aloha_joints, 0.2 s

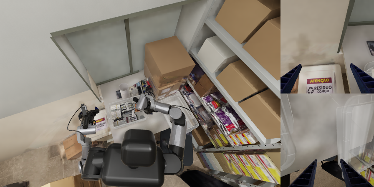R joints -94 -35 83 -83 -81 99 -37, 393 -157 159, 6 -40 -91, 29 -87 40, 51. L joints 5 23 25 -139 16 77 72, 389 431 212, 78 30 -55, 35 -94 -1, 103. Camera 45 -31 1277, 43 1 -90, 4 -100 0
[0.085, 0.401, 0.428, -2.419, 0.277, 1.352, 1.260, 1.00, -1.643, -0.610, 1.444, -1.444, -1.418, 1.732, -0.649, 0.49]

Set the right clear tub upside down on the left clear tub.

[0.085, 0.401, 0.428, -2.419, 0.277, 1.352, 1.260, 1.00, -1.664, -0.566, 1.538, -1.318, -1.458, 1.739, -0.714, 0.45]
